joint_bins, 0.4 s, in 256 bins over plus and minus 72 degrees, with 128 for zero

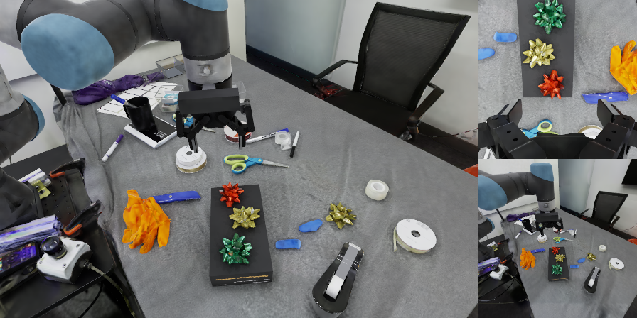R joints -229 -76 98 -112 -90 73, 471 -337 248, -1 1 -100, -85 53 1, 85. Camera 271 -725 601, 40 63 -67, 82 -58 -5

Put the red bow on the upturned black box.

128 128 128 128 128 128 255
